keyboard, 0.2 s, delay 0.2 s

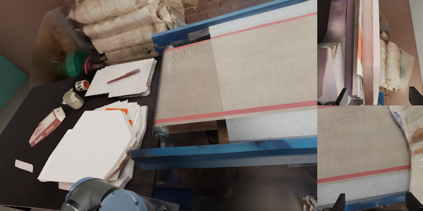R 441 271 307, 10 88 46, 97 3 -25, 88. L -557 773 219, -26 2 97, -1 -100 2, 87. Camera 899, -27 73 63, 94 35 0

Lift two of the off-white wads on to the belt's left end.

R> a51 r3 w55 i1 q2 j4
